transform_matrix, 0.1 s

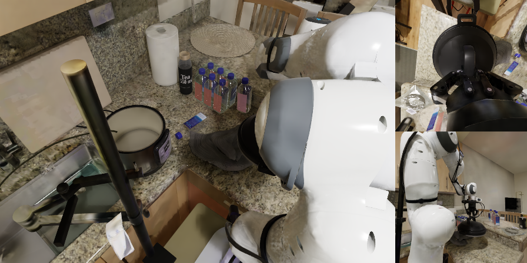R 432 190 260, -7 0 -100, -26 97 2, 29. Camera -211 70 890, 53 39 -75, 59 -81 0
matrix: -0.964 -0.256 -0.070 0.432 -0.256 0.967 -0.002 0.190 0.068 0.016 -0.998 0.260; gripper: 0.029

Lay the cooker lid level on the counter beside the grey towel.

matrix: -0.967 -0.255 -0.008 0.449 -0.255 0.967 0.003 0.109 0.007 0.005 -1.000 0.250; gripper: 0.000
